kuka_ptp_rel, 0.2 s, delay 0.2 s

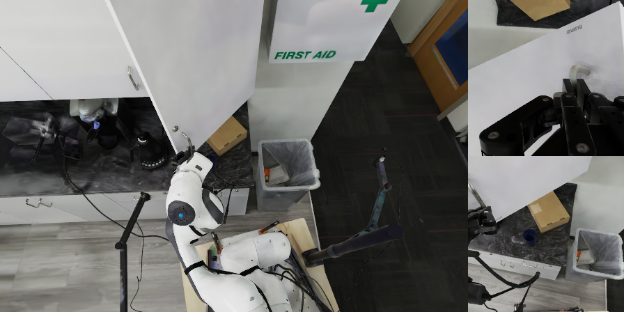R joints -1 -67 26 -157 -2 144 31, 384 140 559, 81 -14 -57, 15 99 -1, 10. Camera -60 96 1356, 43 -11 -90, -25 -97 0

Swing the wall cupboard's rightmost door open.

PTP_REL {A1 0.65, A2 -2.52, A3 -1.60, A4 -0.94, A5 0.01, A6 -1.82, A7 -1.36}
GRIP(0.0)
